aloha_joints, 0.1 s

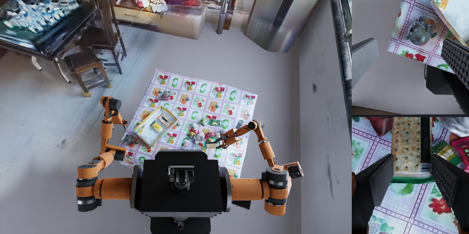R joints 127 -56 -116 -83 72 95 -69, 390 -261 78, -2 49 -87, 100 4 0, 42. L joints -120 -87 103 -109 -13 138 -21, 453 408 209, -2 1 -100, 1 -100 -1, 72. Camera -143 2 1418, 49 2 -87, 1 -100 -2
[-2.088, -1.518, 1.801, -1.905, -0.234, 2.408, -0.359, 0.99, 2.213, -0.970, -2.025, -1.445, 1.263, 1.663, -1.213, 0.58]

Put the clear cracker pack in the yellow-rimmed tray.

[-2.088, -1.518, 1.801, -1.905, -0.234, 2.408, -0.359, 0.99, 2.222, -0.962, -2.010, -1.476, 1.275, 1.688, -1.183, 0.54]
